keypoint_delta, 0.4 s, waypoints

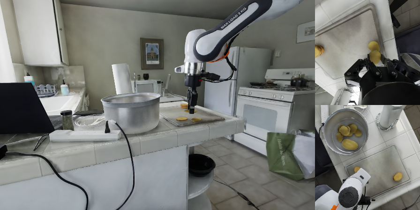R 153 186 741, -4 100 3, -4 3 -100, 45. Camera 243, -1 21 98, 100 3 0

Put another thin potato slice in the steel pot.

R412396480463493500483500522
